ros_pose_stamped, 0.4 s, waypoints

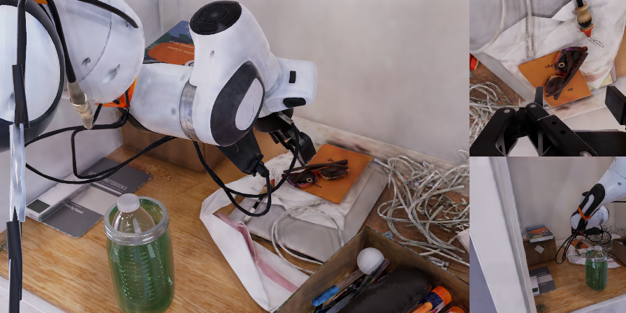R 854 5 134, 51 -13 -85, 43 89 13, 67. Camera 102 -284 666, 73 39 -57, 47 -88 0
pose: {position: {x: 0.8542, y: 0.0048, z: 0.1344}, orientation: {x: 0.233, y: 0.933, z: -0.001, w: 0.275}}
gripper: {position: 0.0672}

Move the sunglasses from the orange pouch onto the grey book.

pose: {position: {x: 0.8646, y: 0.0118, z: 0.1284}, orientation: {x: 0.231, y: 0.931, z: -0.005, w: 0.281}}
gripper: {position: 0.0667}
